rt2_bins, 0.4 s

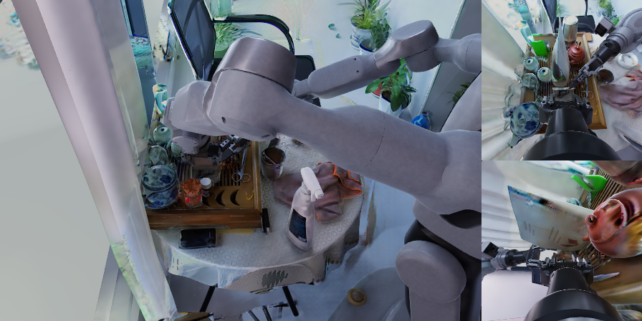R 582 176 111, 11 96 -25, 14 -26 -96, 49. L 581 221 124, 24 -30 -92, -78 -63 0, 53. Camera -17 713 974, 46 -49 -74, -73 -69 0

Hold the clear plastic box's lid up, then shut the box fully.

0 126 130 128 107 108 128 143 101 141 148 114 117 125 136
